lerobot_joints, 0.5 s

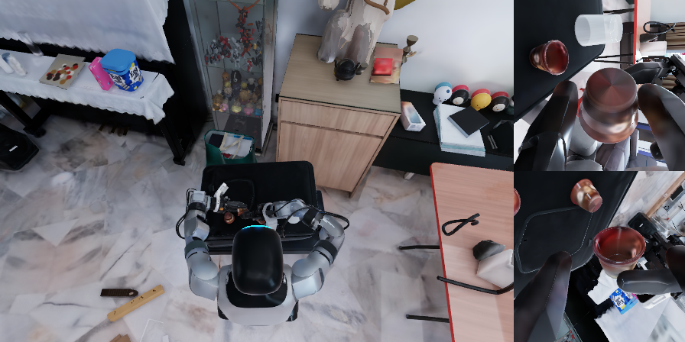R joints -62 -46 56 -2 -56 -42 23, 288 20 864, 25 70 -66, -44 69 57, 68. L joints -67 30 -35 70 -41 68 -77, 318 57 844, 1 -92 -40, -11 -40 91, 41. Camera -134 -16 1846, 53 1 -85, -1 -100 -2
{"right_j1.pos": -62.3, "right_j2.pos": -46.3, "right_j3.pos": 56.4, "right_j4.pos": -1.7, "right_j5.pos": -56.0, "right_j6.pos": -41.9, "right_j7.pos": 23.2, "right_grip.pos": 98, "left_j1.pos": -66.6, "left_j2.pos": 29.7, "left_j3.pos": -35.0, "left_j4.pos": 69.9, "left_j5.pos": -40.9, "left_j6.pos": 68.3, "left_j7.pos": -76.5, "left_grip.pos": 59}

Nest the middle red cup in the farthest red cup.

{"right_j1.pos": -63.1, "right_j2.pos": -42.0, "right_j3.pos": 57.5, "right_j4.pos": 1.5, "right_j5.pos": -58.4, "right_j6.pos": -40.6, "right_j7.pos": 23.5, "right_grip.pos": 100, "left_j1.pos": -66.5, "left_j2.pos": 29.7, "left_j3.pos": -35.0, "left_j4.pos": 69.9, "left_j5.pos": -40.9, "left_j6.pos": 68.3, "left_j7.pos": -76.5, "left_grip.pos": 41}
